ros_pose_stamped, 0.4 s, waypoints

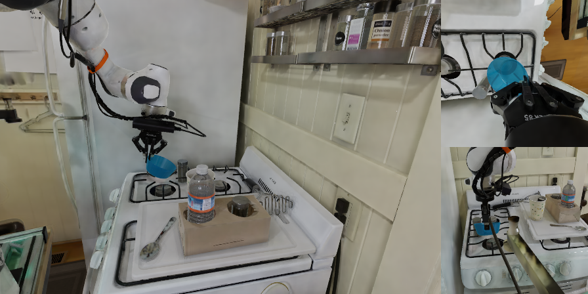R 423 344 128, -14 3 -99, -95 26 15, 4. Camera 258 -543 492, 45 83 -32, 89 -46 6
pose: {position: {x: 0.4235, y: 0.3442, z: 0.1277}, orientation: {x: 0.604, y: -0.793, z: -0.056, w: 0.047}}
gripper: {position: 0.0045}

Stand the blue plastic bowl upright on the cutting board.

pose: {position: {x: 0.4158, y: 0.3367, z: 0.1549}, orientation: {x: 0.603, y: -0.794, z: -0.056, w: 0.052}}
gripper: {position: 0.0000}
